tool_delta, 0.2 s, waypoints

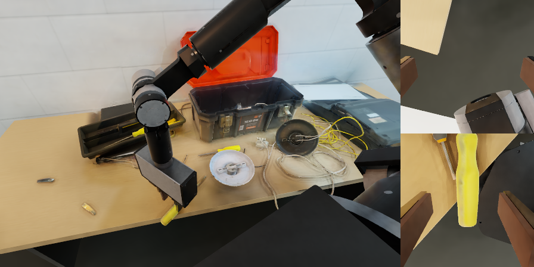R -76 472 254, 0 100 0, 80 0 -61, 45. L -612 261 76, -1 100 -1, 50 0 -86, 74. Base. Head -30 42. Camera 539, 0 67 74, 100 0 0

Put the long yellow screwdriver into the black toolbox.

R495500507501500499499 L500500500 B500500500 E505500
